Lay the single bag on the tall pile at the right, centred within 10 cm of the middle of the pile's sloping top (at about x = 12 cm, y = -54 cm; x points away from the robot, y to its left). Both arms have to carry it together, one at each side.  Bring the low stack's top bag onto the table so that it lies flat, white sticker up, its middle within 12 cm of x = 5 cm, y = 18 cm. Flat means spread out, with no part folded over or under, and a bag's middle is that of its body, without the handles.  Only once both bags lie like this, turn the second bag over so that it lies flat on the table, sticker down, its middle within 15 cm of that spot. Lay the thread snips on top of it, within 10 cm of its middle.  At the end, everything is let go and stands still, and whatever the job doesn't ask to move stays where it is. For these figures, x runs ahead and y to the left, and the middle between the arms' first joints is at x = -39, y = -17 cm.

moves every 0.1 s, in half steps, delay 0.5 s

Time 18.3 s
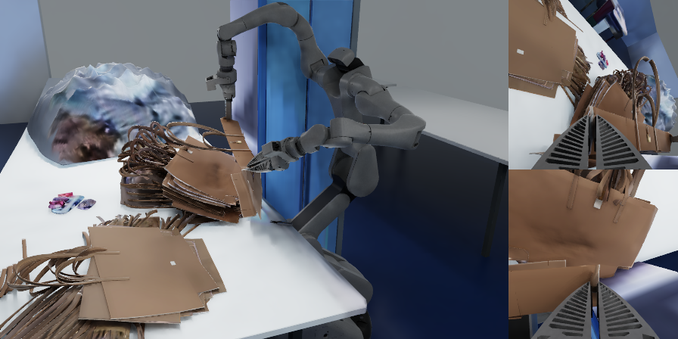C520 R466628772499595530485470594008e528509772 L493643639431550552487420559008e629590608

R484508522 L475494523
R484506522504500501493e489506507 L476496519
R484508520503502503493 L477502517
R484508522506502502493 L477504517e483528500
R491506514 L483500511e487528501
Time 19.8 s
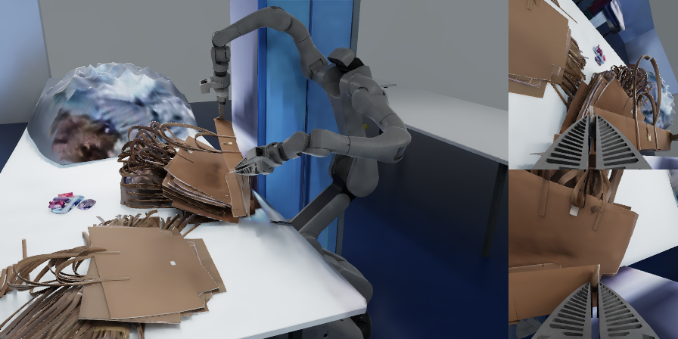C520 R457632785496592538489461592008e522513773 L481651652433549556489419557008e618602607

R485510507502500501493 L473504505497498503493
R481510512 L468504505
R481512512504500501493 L469506508
R482512515e491510488 L468504507
R480512514503500503493 L468502507497498501493
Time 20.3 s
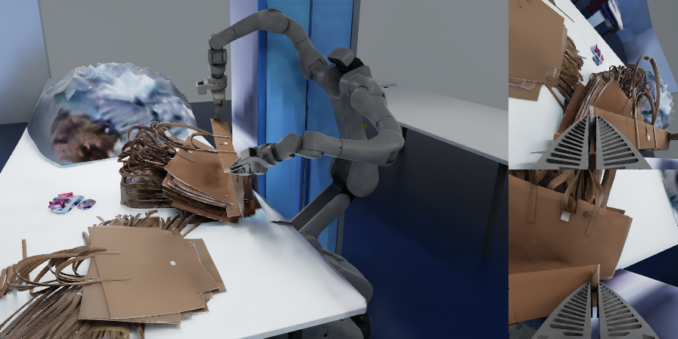C520 R453633788496591541490459591008e519516773 L475652656433548556490419557008e613605607

R481510512 L466502505
R479510510504500501493 L466502505
R487508506 L477498500
R488510509502500501493 L476500502499498504493
R485510512501500503493 L471506504
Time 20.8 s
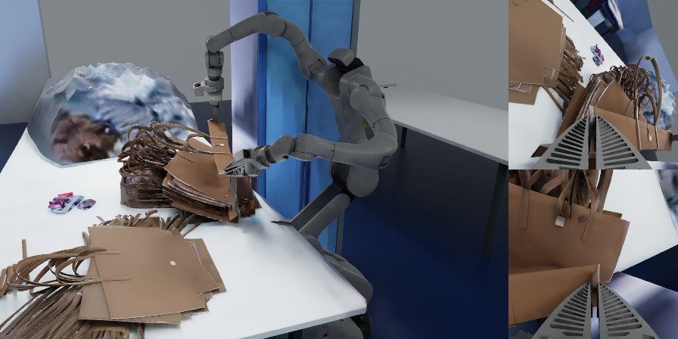C520 R448636792495590543491457590008e516519772 L470655659433548556490419558008e608609608

R479510516 L469502510499500504493
R480510514503500503493 L467498509
R480512514e493508489 L467500509
R478512513502498505493 L467502509497498503493
R479510511 L469500510
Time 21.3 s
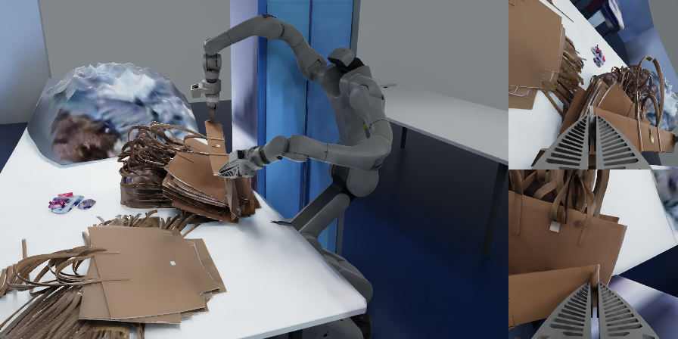C520 R445638794494589545492455589008e514521771 L464657661432549555490420559008e603612609

R479510510 L469502510
R487508506 L476500502
R488510510501500503493e499504491 L476500502
R483510513500498504493e500502489 L472502507497498503493
R478512513500496504493 L469504510
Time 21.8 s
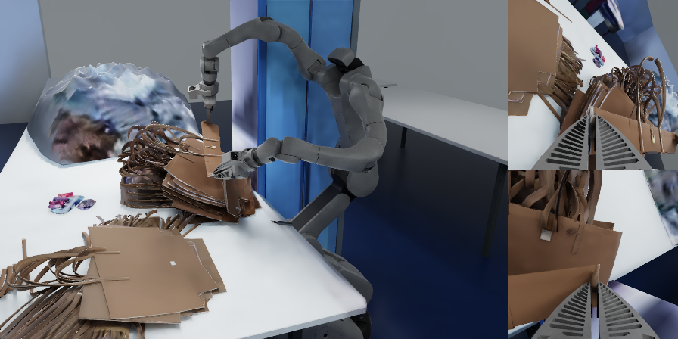C520 R439640798491588546494453588008e512523771 L458660665432549555491421560008e597614611

R481512512500498504493 L469502510
R480512514500498506493 L469502510497496501493
R479512516498498506493 L469502510
R480510514499498504493 L469502510497498503493
R478508513500498504493e499506485 L468502507
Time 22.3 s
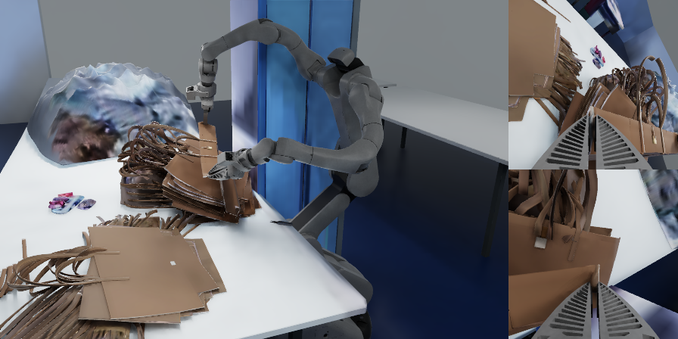C520 R435641800488588547494453588008e510525770 L453662667432549554492421561008e593616612

R484508509e502504477 L477496504
R485508507500496504493 L476496506499496504493e488514510
R482512508498494506493 L471500509e484516513
R478510513498494506493 L472504513
R478512509500494506493 L471504511497498503493
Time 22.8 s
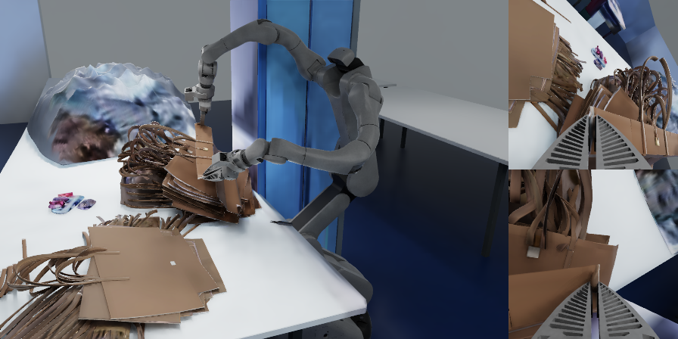C520 R430644804484587546495453588008e510525771 L447664671431550552491423563008e588618614

R479514510500494506493 L468500512
R478512513498494506493 L467498514499496504493
R478512513498494506493 L468498512
R479514511500494506493e496508494 L469502510497498503493
R489510507 L475498504
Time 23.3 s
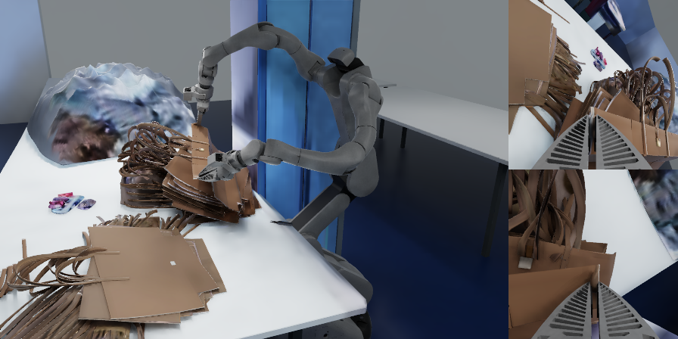C520 R425645808478587544496454589008e511527763 L442666674430550551492423564008e583621617

R488508509499498504493 L476494506
R483510513499496504492 L471498509499496504493
R479512516498496506492 L468498512499496504493
R478514513498494506492 L468498512499496504493
R478512513498494506492 L469498510
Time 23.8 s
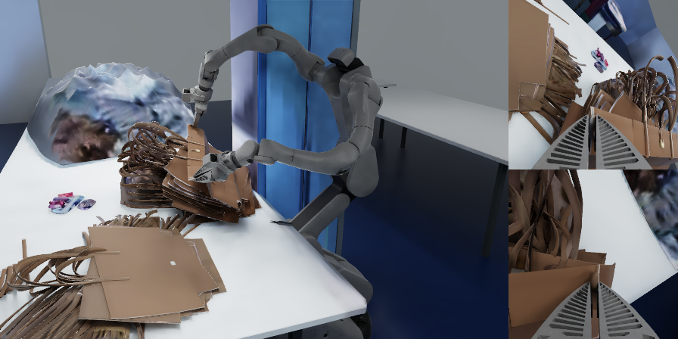C520 R420648811471586542495455589008e510529760 L437669678429551549492425565008e579622620

R480512514498496506492 L468498512497498503493
R480514514498496506492 L468498512
R480512514497496508492 L468496512499496504493
R488510509 L476494506
R488508509499496504492 L479496505499498504493
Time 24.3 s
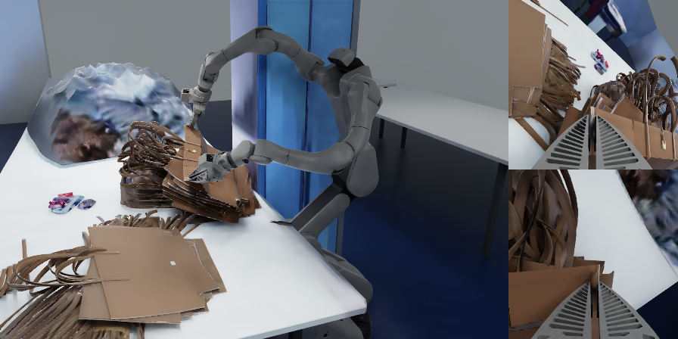C520 R415649815466585540495456590008e509530760 L431670681428551548492426566008e574623623

R486510510 L475498504
R486510510499496504492 L474496507499498504493
R486510508499496504492e493514489 L476494506
R488508509499496504492e495516485 L479494505499498504493
R490510503 L480494503
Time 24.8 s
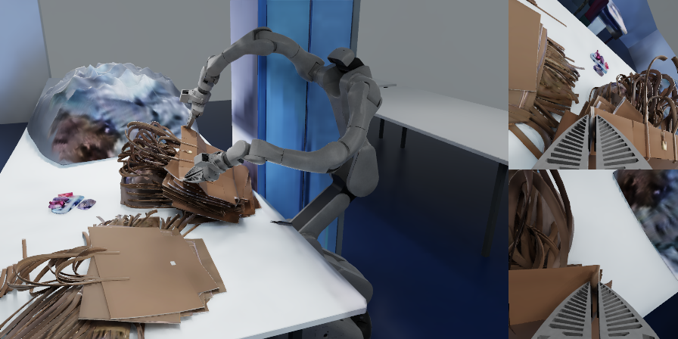C520 R410651818460584538495457590008e508531761 L426672684427551546492427567008e570623626

R491510501499496502492 L482494504499496504493
R490508503 L482494504
R492506504497498503492 L484496503
R492506504e497514486 L485498499
R492504504e496516482 L484494498
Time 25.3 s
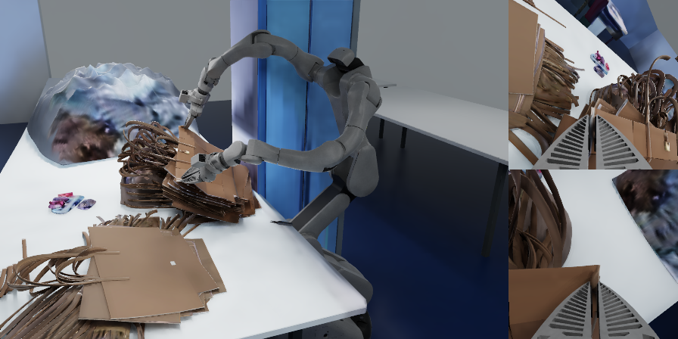C520 R407653821456582536494457590008e507533760 L423674687426551545492428569008e567623628

R494510498502496501492 L485494501497498501493
R497508497 L485492499
R496506500499498502492 L486494497
R496504500 L487494495
R497504501 L487494495
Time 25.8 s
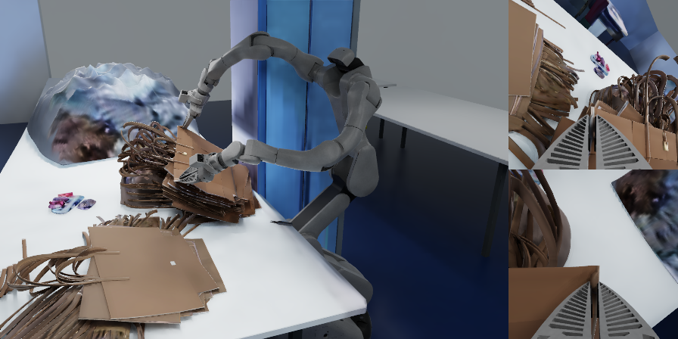C520 R404653823454582535495459591008e506535760 L420674688426550544492428569008e565623629

R497504501499498502492e498512489 L487494495
R496504500e497514486 L487492495
R497506497 L488492498
R497506497 L488492498e499506508
R494504498497498501492 L488492498499498504493
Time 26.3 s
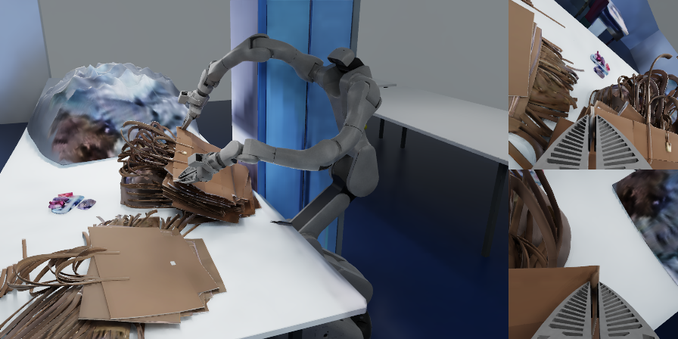C520 R403654823453581534494458591008e505537759 L419675690426551544492428569008e563623630

R496504500 L492496504
R496504500e496510492 L493498502
R496504500e498512489 L491496501
R497508497500496500492 L489496500
R500506496 L490494498
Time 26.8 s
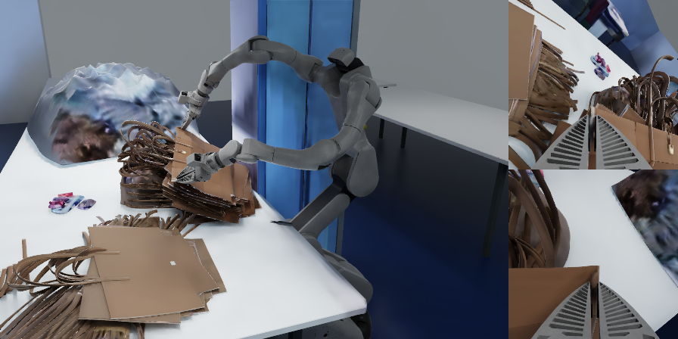C520 R402655824452581534494458591008e505539757 L417675689425551543491429570008e562623631

R500502496 L492492497
R500502496 L493492495
R500502496 L493492495
L493492495
L495492496
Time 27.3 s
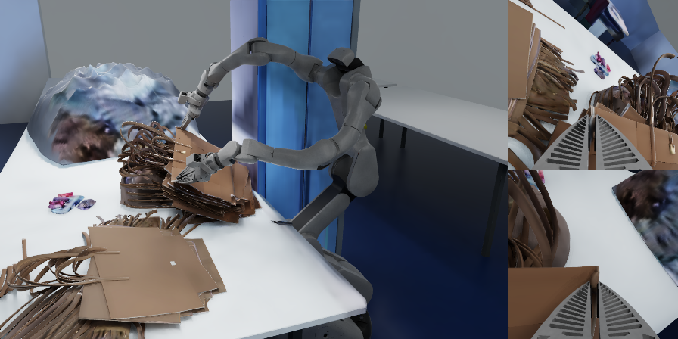C520 R402655825451581533494459591008e504540757 L417676690426551543492429570008e562623632

L496494499
L498496499
hold
hold
hold
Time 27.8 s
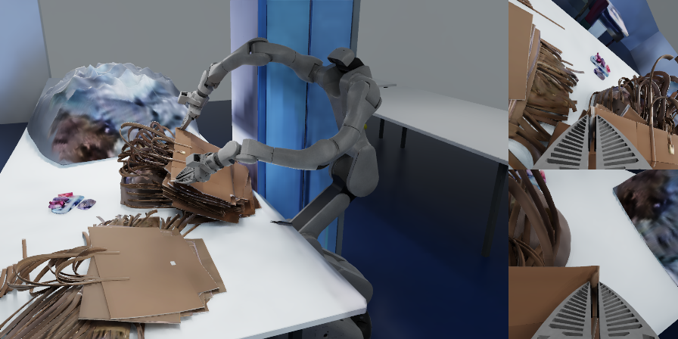C520 R401655824450581533493459591008e504540757 L416675690425551543492429570008e562623632

hold
R500500500500500500527 L500500500500500500528
R500500500500500500527 L500500500500500500528
R500500500500500500520 L500502500500500500521
hold
hold
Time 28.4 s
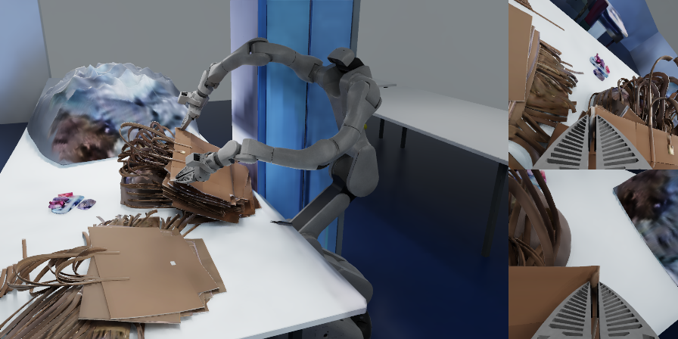C520 R401655824450581532493459591008e504540757 L416675690425550543492429570008e562623632

hold
hold
R511484493 L516480491
R519468488 L530460483
R528440476 L554442475
